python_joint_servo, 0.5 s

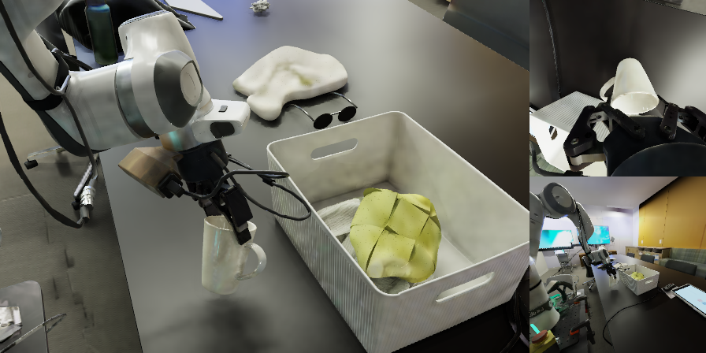R joints 23 22 7 -128 -41 147 48, 497 239 116, 21 -24 -95, -24 93 -29, 83. Camera 329 -349 695, 28 74 -61, 93 -36 0
arm.servo_j([0.405, 0.379, 0.115, -2.232, -0.715, 2.562, 0.837])
arm.gripper.move(0.083)

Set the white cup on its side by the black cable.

arm.servo_j([0.368, 0.452, 0.193, -2.091, -0.618, 2.279, 0.386])
arm.gripper.move(0.043)
